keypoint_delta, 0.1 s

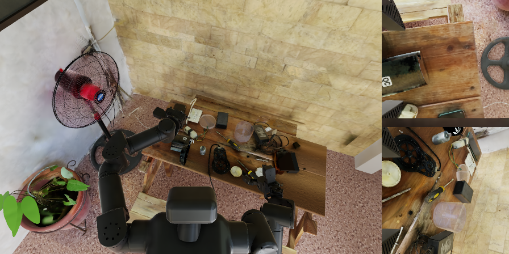R 339 1111 473, -23 58 78, 96 -1 29, 108. L -91 1091 673, -7 99 9, 48 -5 87, 108. Camera 1244, 1 83 55, 100 -1 0

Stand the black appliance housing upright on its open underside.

L502505506495502499511500491
